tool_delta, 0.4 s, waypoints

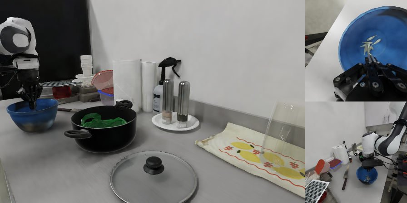R -499 261 756, -1 100 -1, 13 1 99, 3. Camera 368, 1 29 96, 100 -2 0

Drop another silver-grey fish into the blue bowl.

R503511523498499501528
